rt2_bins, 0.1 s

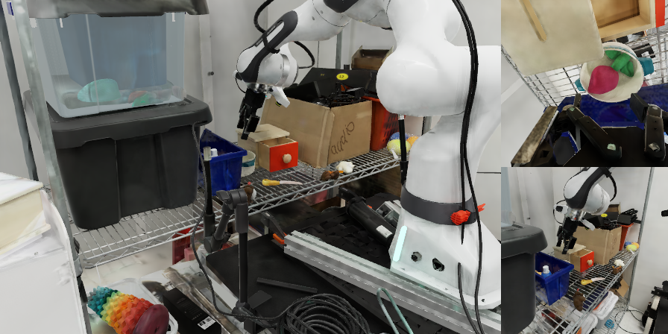R 791 -55 142, 31 18 -93, -91 34 -23, 71. Camera -428 650 569, 80 -48 -37, -52 -85 -1

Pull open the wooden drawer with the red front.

0 125 123 129 126 130 130 50
